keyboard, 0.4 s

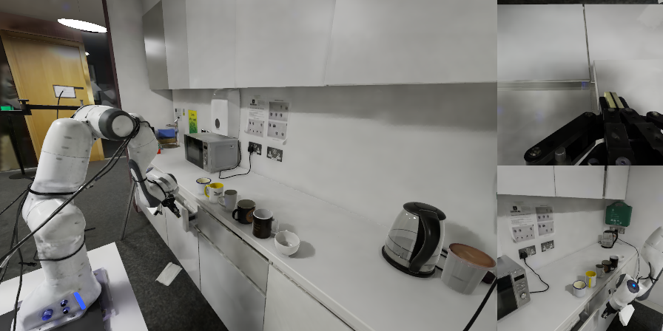R -386 660 1029, 29 92 28, -67 -1 74, 1. Camera 571, 1 31 95, 100 -4 0

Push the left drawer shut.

> a7 r1 w16
